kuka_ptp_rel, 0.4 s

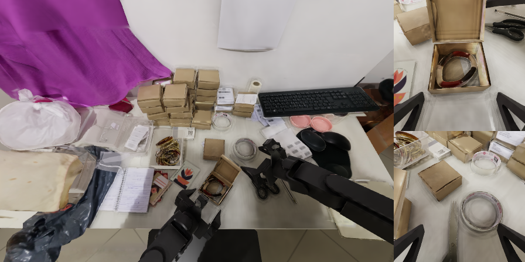R joints -5 45 50 -98 -34 2 14, 443 -162 70, 56 56 -60, 70 -71 -1, 98. L joints -21 -16 -41 97 -2 4 -16, 314 0 26, 63 -53 -57, -65 -76 -1, 98. Torso joints 20. Base. Camera 219 22 624, 52 1 -86, 0 -100 -1

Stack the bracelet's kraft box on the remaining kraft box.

R: PTP_REL {A1 -0.24, A2 -0.26, A3 0.14, A4 0.31, A5 0.12, A6 -0.06, A7 0.13}
R: GRIP(99.5)
L: PTP_REL {A1 1.19, A2 1.08, A3 -0.14, A4 -1.26, A5 0.00, A6 -0.15, A7 -0.16}
L: GRIP(100.0)
